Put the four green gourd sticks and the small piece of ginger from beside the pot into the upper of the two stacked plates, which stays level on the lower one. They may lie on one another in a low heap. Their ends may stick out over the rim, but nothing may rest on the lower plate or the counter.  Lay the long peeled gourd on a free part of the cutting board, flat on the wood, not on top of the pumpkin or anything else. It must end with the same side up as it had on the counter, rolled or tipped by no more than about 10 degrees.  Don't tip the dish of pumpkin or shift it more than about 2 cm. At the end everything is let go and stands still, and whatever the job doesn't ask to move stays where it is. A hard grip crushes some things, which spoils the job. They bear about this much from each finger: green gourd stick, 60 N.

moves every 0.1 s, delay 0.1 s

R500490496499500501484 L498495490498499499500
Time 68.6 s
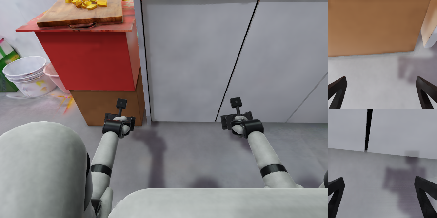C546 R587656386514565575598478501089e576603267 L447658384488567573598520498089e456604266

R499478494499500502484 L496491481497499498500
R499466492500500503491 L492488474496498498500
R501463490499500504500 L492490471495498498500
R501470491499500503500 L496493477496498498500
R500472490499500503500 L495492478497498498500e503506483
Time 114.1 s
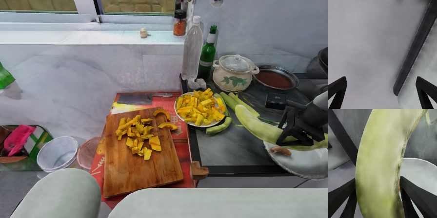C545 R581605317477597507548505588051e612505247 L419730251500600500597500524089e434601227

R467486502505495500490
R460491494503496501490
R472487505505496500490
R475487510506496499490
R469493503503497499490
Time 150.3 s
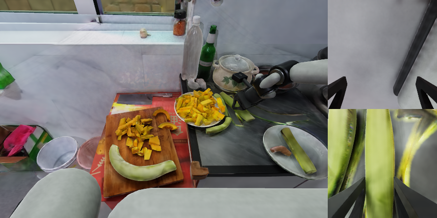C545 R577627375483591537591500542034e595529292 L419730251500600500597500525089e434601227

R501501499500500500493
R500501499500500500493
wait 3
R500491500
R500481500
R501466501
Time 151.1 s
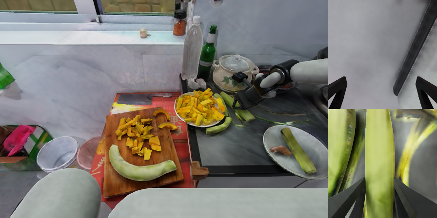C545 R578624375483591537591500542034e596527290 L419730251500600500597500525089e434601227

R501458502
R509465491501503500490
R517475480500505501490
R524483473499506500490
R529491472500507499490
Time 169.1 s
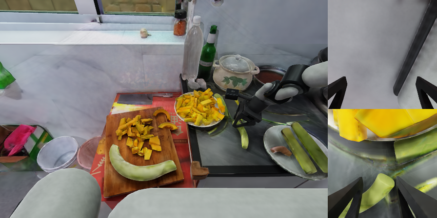C545 R569626353465594506540509591042e593516286 L419730251500600500597500525089e434601227

R499477499501503501495
R502480496501507500495
R504488492501513500492
R505494493502517499500
R505497491502519499500
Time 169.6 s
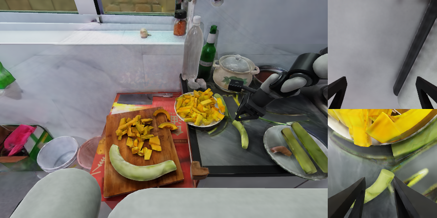C545 R568617351466593514554507584032e595511281 L419730251500600500597500525089e434601227

R505497490503519499500e513499484
R506496490503519500500e514500484
R505496492503520501500
R505497491502520500500
R503496491502519500500
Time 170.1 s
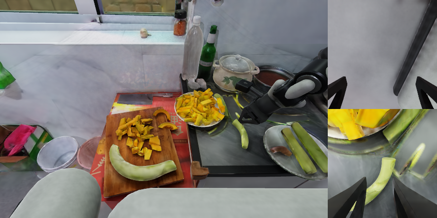C545 R571616346474592528579503561032e599510274 L419730251500600500597500525089e434601227

R503495492503519500500
R503495492503519500500
R503495492503519500500
R503496492503519500500
R503496491503519500500
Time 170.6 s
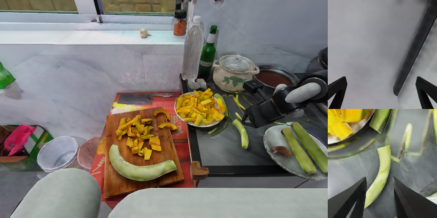C545 R572613342486591540595500532032e601508270 L419730251500600500597500525089e434601227

R503497490503519500500
R503498491502518500500
R503498493502515499500
R497492505504506498500
R497495508503502499500
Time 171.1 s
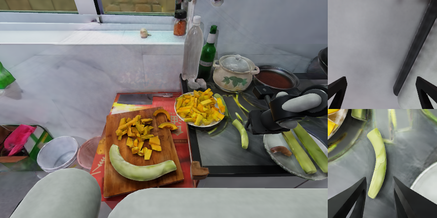C545 R572612338497589545600501505032e597504270 L419730251500600500597500525089e434601227

R501505503
R503510501
R503511500500502499500
R502507500
R502504500
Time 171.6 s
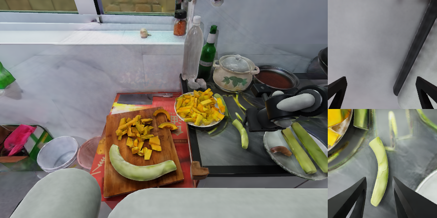C545 R572614339498589546600501503032e595504272 L419730251500600500597500525089e434601227

R502501501
R502501500
R502501500
R502502500
R502502500
R502501500
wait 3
R501510503500499500500
R502518507
R500516505
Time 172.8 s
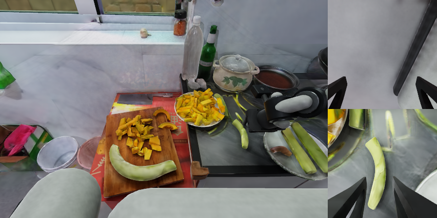C545 R575618340500589546600499502032e595505274 L419730251500600500597500525089e434601227

R497513504499498501500e506514506
R496511505e507514505
R499510503
R502509501
R500507503
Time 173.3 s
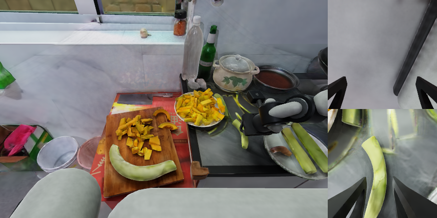C545 R574623341498590544600500504032e596510278 L419730251500600500597500525089e434601227

R499507504
R496505503
R496504504
R497505505
R497506505
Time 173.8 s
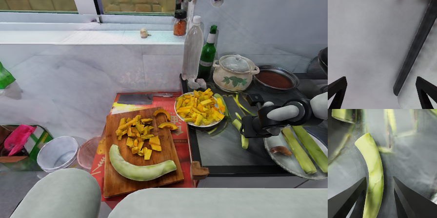C545 R575627342499590544600500503032e596512280 L419730251500600500597500525089e434601227

R496504504
R495501504501498501493
R495498504502498501493
R496498504502499501486
R497499503501499501486
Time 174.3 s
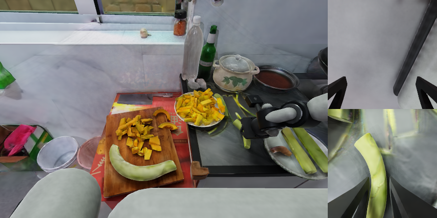C545 R575628342499589545600499504022e596513281 L419730251500600500597500525089e434601227

R496499501500499501488
R497499501500499501488
R497499502500500501493
R498500501500500500493
R499500500500500500493
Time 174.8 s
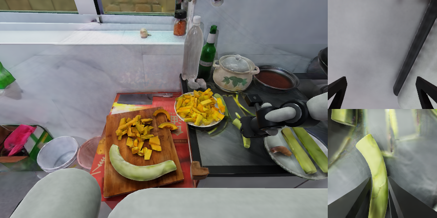C545 R574627343498589546600500504021e596513281 L419730251500600500597500525089e434601227

hold
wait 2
R500492500
R500483500
R501472502
R501467501
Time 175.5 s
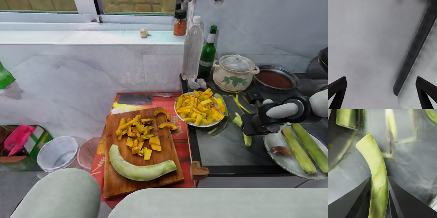C545 R575622343499589545600499505021e596510277 L419730251500600500597500525089e434601227

R510462497
R519459494501502500490
R530471490502504500490e520494459
R534487484501504500490e523504463
R536499480499504501490
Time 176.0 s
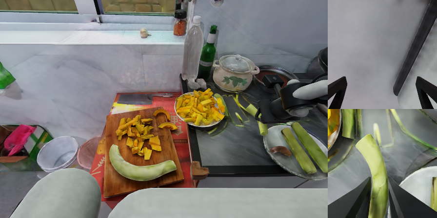C545 R584606340500588547600499502021e600503263 L419730251500600500597500525089e434601227

R535499481499504500490
R534497483500503500490
R534495485500503500490e511505470
R534495484500504501490e512507469
R535496484501505501490
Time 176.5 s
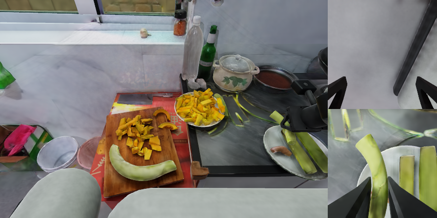C545 R600605332503589546600499497021e605504250 L419730251500600500597500525089e434601227

R532498483500503501490
R520499489
R519501492500502499490
R516503492500502500490
R517504491e506507489
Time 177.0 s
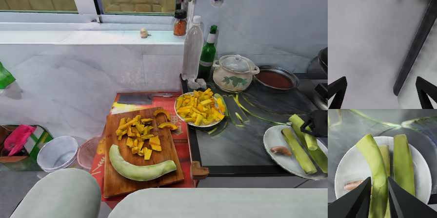C545 R609605326503589546600500494021e607506241 L419730251500600500597500525089e434601227

R517503492e506508489
R512505492500502500490
R504507491
R501506496
R500508498
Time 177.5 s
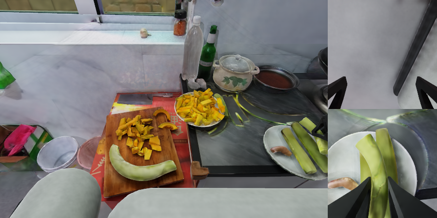C545 R616605324505589546600498491021e609507239 L419730251500600500597500525089e434601227

R500510498
R499511498
R498509499
R498506499
R499504499
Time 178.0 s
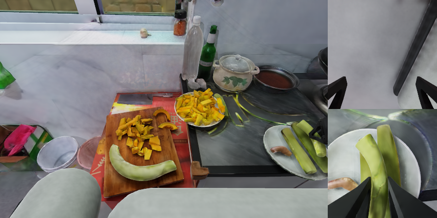C545 R615608324505589546600499491021e609508240 L419730251500600500597500525089e434601227

R499503499
R500502499
R500502499
R500502499
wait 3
R500506500
R500512500499501501490
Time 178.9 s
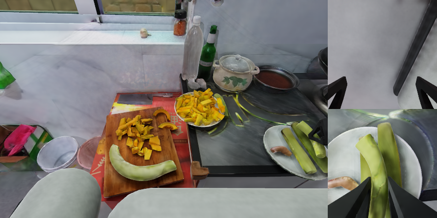C545 R615609324504589546600499492021e609508241 L419730251500600500597500525089e434601227

R500515499
R499515499
R499509499
R500504498
R500501499500500500514
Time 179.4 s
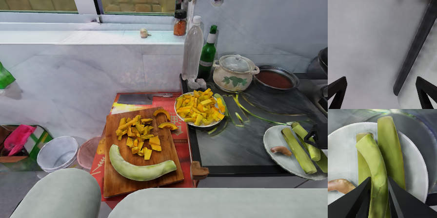C545 R615614323504589545600500492021e610509244 L419730251500600500597500525089e434601227

R500500500500500500510
R500501500500501501508
hold
hold
hold
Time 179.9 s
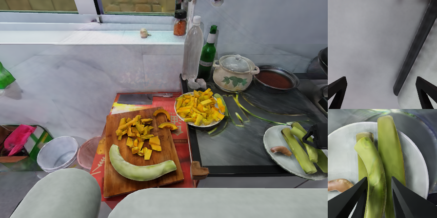C545 R615614323504589545600500491030e609509243 L419730251500600500597500525089e434601227

R501491500
R500482500
R493477507501500500533
R486477514501499500533
R475486521504492501520
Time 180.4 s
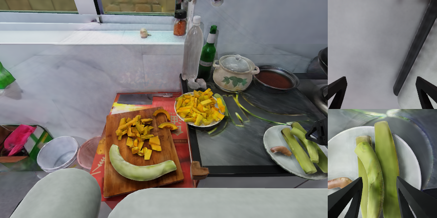C545 R614607325504589545600501490059e609508241 L419730251500600500597500525089e434601227

R470495525508487502500
R478501516506490502500
R479505513505490503500
R476505517508486503500
R471506520509483504500
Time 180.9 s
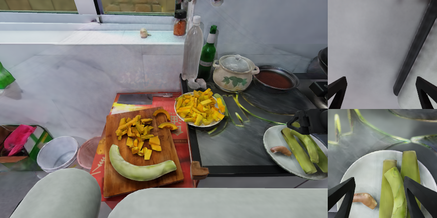C545 R603606335491582556599504510062e609508245 L419730251500600500597500525089e434601227

R472507519509483504500e505510514
R473508519509483504500e505512515
R475508518509484504500
R474509517509484504500
R473507520509484504500
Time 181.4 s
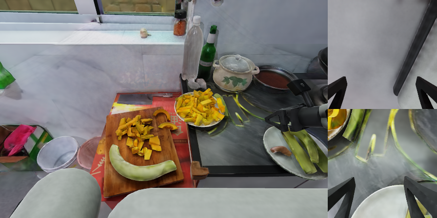C545 R590609344467571563591507540062e610513253 L419730251500600500597500525089e434601227

R472505522510483504500
R472506521510483504500
R472507520509483504500
R473507518508484504500
R481504512506490502500
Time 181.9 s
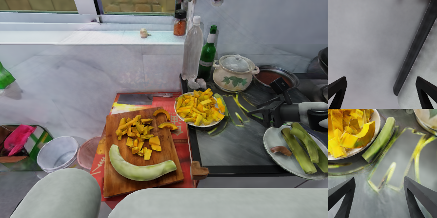C545 R578611355445557561576504565062e610519264 L419730251500600500597500525089e434601227

R485507509504493502500
R487507510504493502500
R487507511504494501500
R486506508503495501500
R490504506502496501500
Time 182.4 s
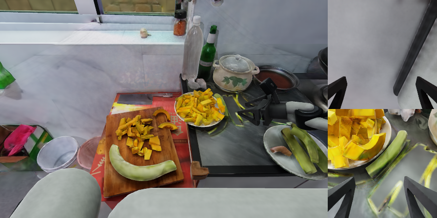C545 R572614359438552558569501572062e609525271 L419730251500600500597500525089e434601227

R493504505
R494505504
R494505504
R495505505
R496505506
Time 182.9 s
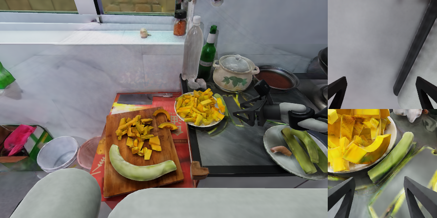C545 R570616360436551557567502574062e609528274 L419730251500600500597500525089e434601227

R496503504
R497500503e503505499
R499499503e503504498
R502500501
R502503499
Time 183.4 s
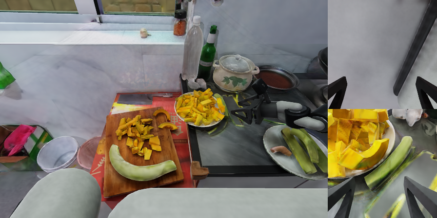C545 R569616363435550557567501575062e609529275 L419730251500600500597500525089e434601227

R501502499
hold
R500502499
hold
hold
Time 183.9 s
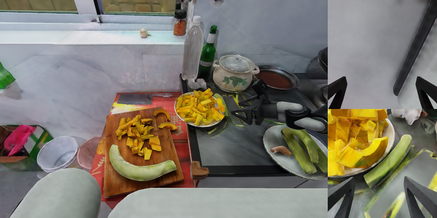C545 R569617362436551558567501574062e609530275 L419730251500600500597500525089e434601227

hold
hold
R497508502502500502500
R494514504504500503500
R494514503503500502500
R494509506
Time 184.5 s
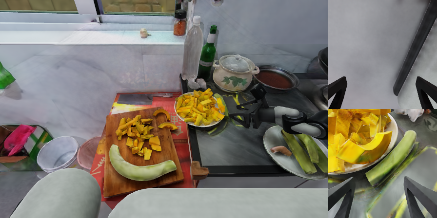C545 R567622361435548558567501574062e608533276 L419730251500600500597500525089e434601227

R495505509
R495503508
R495505505
R496504507
R496503508
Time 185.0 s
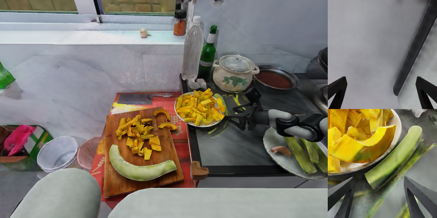C545 R566625363435548559567501574062e607536279 L419730251500600500597500525089e434601227

R496501506
R497502506
R497503507
R496504507
R496502505
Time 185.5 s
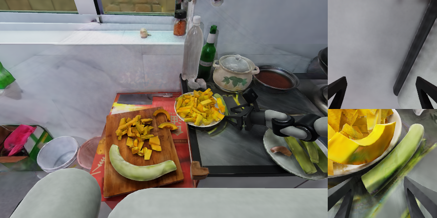C545 R564627365435548559567501574062e607538280 L419730251500600500597500525089e434601227

R499499504
R500497504
R500497504
R500497504
R500497504
R500498504
R500499503
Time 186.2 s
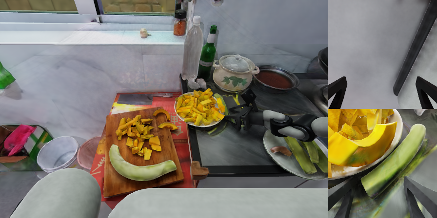C545 R564627365435548559567500574062e606539281 L419730251500600500597500525089e434601227

hold
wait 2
R503500501499500499500
R506500502497499498500
R508500504496500496500
R509499504496500496500
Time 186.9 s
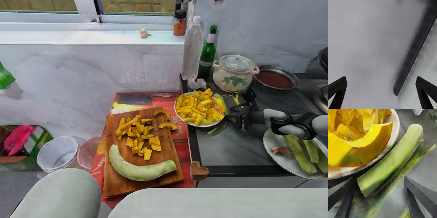C545 R566627366436551558567500574062e606538281 L419730251500600500597500525089e434601227

R508499504496500497500
R509501503496500496500
R508500503496500496500
R507499503496499496500
R508501502495499496500
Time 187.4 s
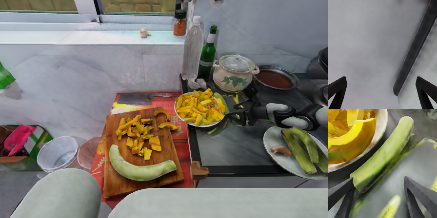C545 R570627368440558555567500574062e605535281 L419730251500600500597500525089e434601227

R508501502495500496500
R507500503495500497500
R507499503496499497500
R508490499496499496500
R508481495495500495500
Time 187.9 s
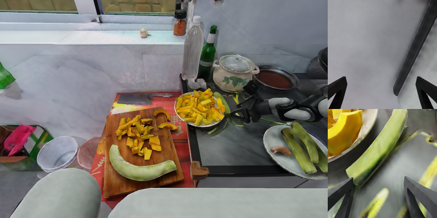C545 R574626370445566550567500574062e604531282 L419730251500600500597500525089e434601227

R506475497494502494493
R504477496492503495493
R496485503491508496486
R491492509491510496486
R489498509493508497486
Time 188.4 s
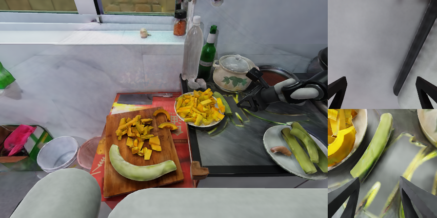C545 R577617371457577546575503566042e603523280 L419730251500600500597500524089e434601227

R486497509495506498494e495502508
R492497508496507498500
R494499505496506498500
R494504501495504498500
R493501503496504499500
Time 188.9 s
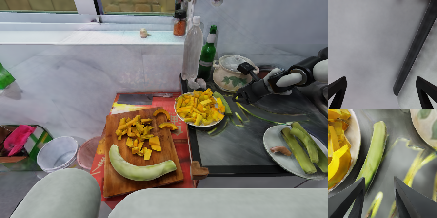C545 R571616375463582544581505558036e600523284 L419730251500600500597500525089e434601227

R495497506497505499500
R497497506497505498500
R497499503497503499500
R498500501
hold
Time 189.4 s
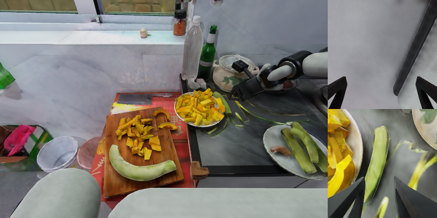C545 R569614377467584543584506554036e598523287 L419730251500600500597500525089e434601227

hold
hold
hold
hold
hold
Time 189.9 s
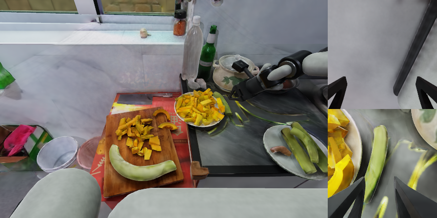C545 R570615377467584543585506553036e597523288 L419730251500600500597500525089e434601227

R498501502498503500500
R496502504496505500500
R492503507496506499500
R491505507495506499500
R492508506495506500500
R493509505495505500500
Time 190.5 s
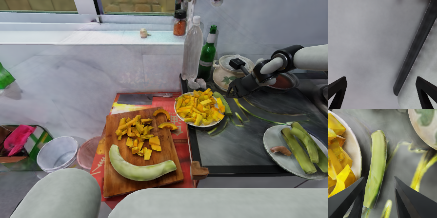C545 R567615380472587540590509543036e594525291 L419730251500600500597500525089e434601227

R495509502496504500500
R496509501
R498510500
R499511500
R499510501
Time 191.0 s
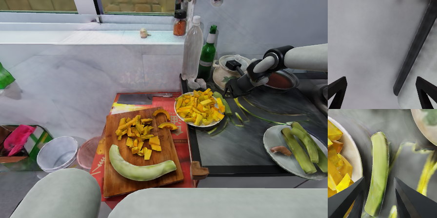C545 R566618381473589537591511540036e592527294 L419730251500600500597500525089e434601227

R499507502
R500503502
R500502501
hold
hold
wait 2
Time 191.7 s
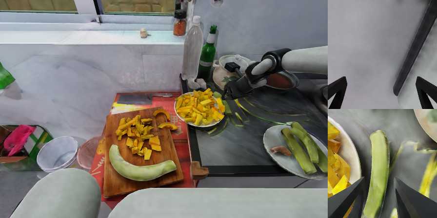C545 R566620381473589537591511540036e591528295 L419730251500600500597500525089e434601227

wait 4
R499506499499500499500
R498510499498500498500
R498509499
R499508499
R501508500
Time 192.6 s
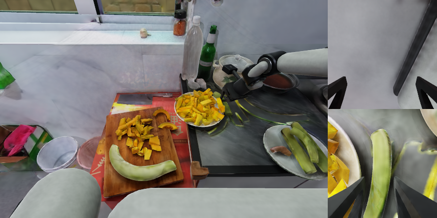C545 R564622381474590536591510540036e590530296 L419730251500600500597500525089e434601227

R501508500499501499500
R502507500
R502506502
R504506502
R503507501
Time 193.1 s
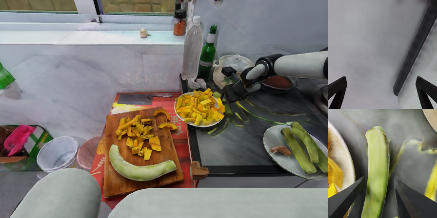C545 R566626382476590536592509539036e589532297 L419730251500600500597500525089e434601227

R501505500499500501493
R500502500499500501493
R500501500500500500486
R500501499500500500486
R501501499499500501486
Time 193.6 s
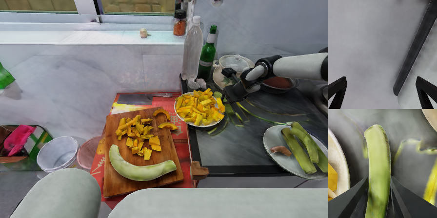C545 R566627382476590536592509539027e589533297 L419730251500600500597500525089e434601227

R501501499499500501493
R500501499500500500493
R500501499500500500493
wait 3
R500491500
R500482500
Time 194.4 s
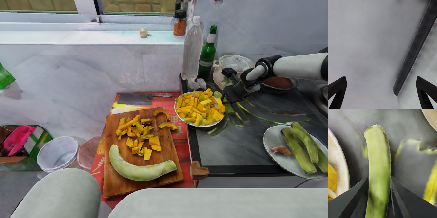C545 R566626382476590535592510539027e589531297 L419730251500600500597500525089e434601227

R501470501
R501463502
R508461490501502500490
R516461478501504500490
R526475471500506498490
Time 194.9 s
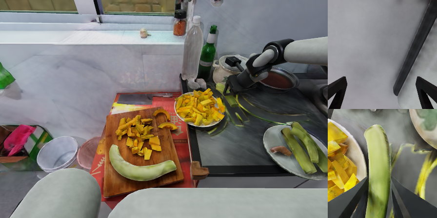C545 R566610378474590536592511538027e593523291 L419730251500600500597500525089e434601227

R530488470500507498490
R525496468500506499490e523492470
R515498481500504500490e515497481
R516496483501504500490
R517495477501505500490
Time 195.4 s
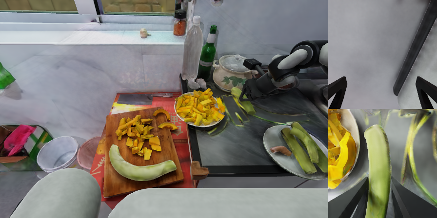C545 R576607366479590537595510530027e602517279 L419730251500600500597500524089e434601227

R523495469501506499490
R518497482501505499490
R516495483501504500490
R516495476501505500490
R521495468500506500490
